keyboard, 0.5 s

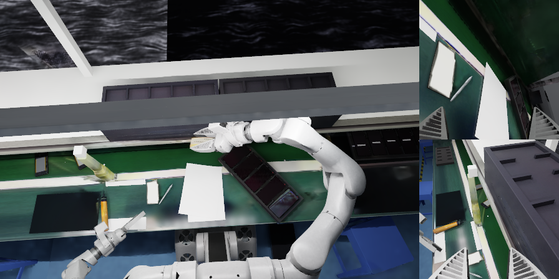R -61 937 406, -74 66 15, 22 1 98, 49. L -369 1402 202, 63 34 70, 47 -88 1, 104. Camera 1540, -1 91 40, 100 1 0

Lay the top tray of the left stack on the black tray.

R> a81 r17 w89 q13
